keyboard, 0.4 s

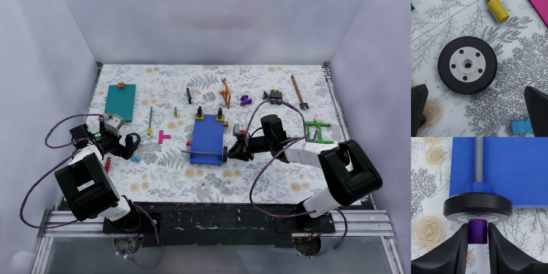R 90 871 436, -91 41 7, 9 2 100, 17. L -322 882 497, 45 52 73, 86 -2 -51, 88. Camera 937, -1 86 50, 100 1 0

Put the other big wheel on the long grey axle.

R> x17 L> a1 w1
